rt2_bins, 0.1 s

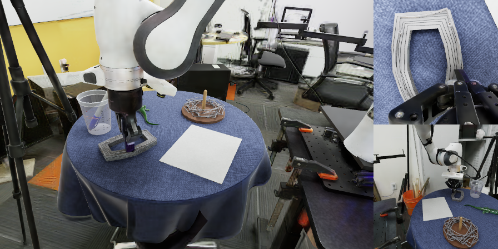R 630 138 30, 0 0 -100, -68 73 0, 2. Camera 413 556 378, 15 -84 -52, -98 -21 6

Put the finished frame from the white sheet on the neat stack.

0 128 128 128 128 128 128 251
